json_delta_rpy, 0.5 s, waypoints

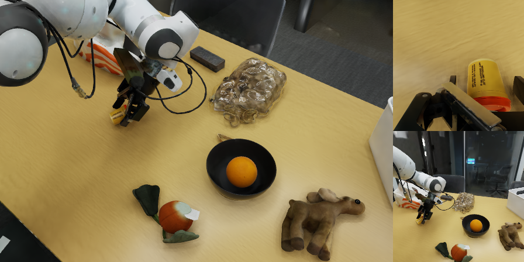R 516 141 22, -61 27 -75, 41 91 0, 73. Camera 138 -466 735, 51 42 -75, 65 -76 1

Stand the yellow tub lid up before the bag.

{"arm": {"position": {"x": -4.6, "y": -0.3, "z": -2.8}, "rotation": {"roll": 0.2, "pitch": 0.3, "yaw": -0.2}}}
